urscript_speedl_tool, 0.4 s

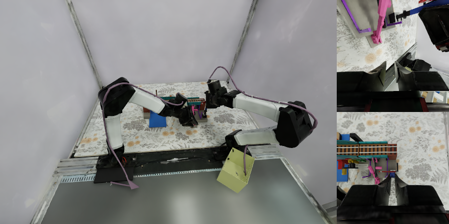R 243 569 669, -6 60 80, 100 0 7, 9. L 151 619 562, 71 63 32, 69 -71 -14, 28. Camera 707, 0 69 73, 100 0 0

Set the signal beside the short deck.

speedl(in_tool([-0.001, 0.000, 0.002, 0.00, 0.00, 0.00]), a=5) # right
rq_move(255) # right
speedl(in_tool([0.000, 0.000, 0.000, 0.00, 0.00, 0.00]), a=5) # left
rq_move(170) # left
